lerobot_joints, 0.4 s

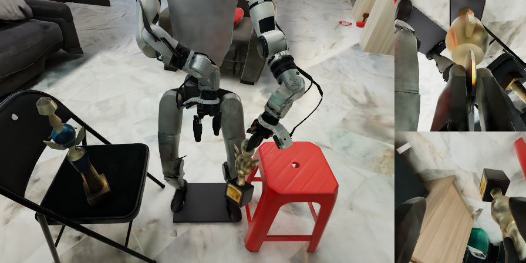R joints -60 -9 91 22 -79 -41 58, 265 18 283, 47 -2 -88, -64 68 -36, 75. L joints -39 19 13 66 -73 62 36, 287 150 249, 9 -34 -94, 67 -68 31, 10. Camera 803 -11 798, -73 -1 -68, 0 100 -1
{"right_j1.pos": -59.5, "right_j2.pos": -8.5, "right_j3.pos": 90.8, "right_j4.pos": 21.8, "right_j5.pos": -79.1, "right_j6.pos": -41.0, "right_j7.pos": 58.1, "right_grip.pos": 99, "left_j1.pos": -39.3, "left_j2.pos": 19.4, "left_j3.pos": 12.9, "left_j4.pos": 65.9, "left_j5.pos": -72.6, "left_j6.pos": 62.4, "left_j7.pos": 35.7, "left_grip.pos": 13}

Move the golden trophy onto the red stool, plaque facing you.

{"right_j1.pos": -59.5, "right_j2.pos": -8.5, "right_j3.pos": 90.8, "right_j4.pos": 21.8, "right_j5.pos": -79.1, "right_j6.pos": -41.0, "right_j7.pos": 58.1, "right_grip.pos": 100, "left_j1.pos": -34.1, "left_j2.pos": 31.4, "left_j3.pos": -8.3, "left_j4.pos": 64.9, "left_j5.pos": -73.1, "left_j6.pos": 65.0, "left_j7.pos": 17.8, "left_grip.pos": 0}
